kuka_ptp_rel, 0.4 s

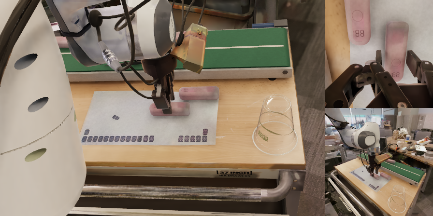R joints -11 16 10 -135 -8 150 -84, 507 -2 31, 0 0 -100, -100 -2 0, 41. Camera -120 -195 697, 66 22 -72, 15 -98 -16

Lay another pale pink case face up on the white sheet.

PTP_REL {A1 -0.35, A2 -2.71, A3 0.88, A4 4.72, A5 1.98, A6 -7.32, A7 -3.30}
GRIP(40.6)
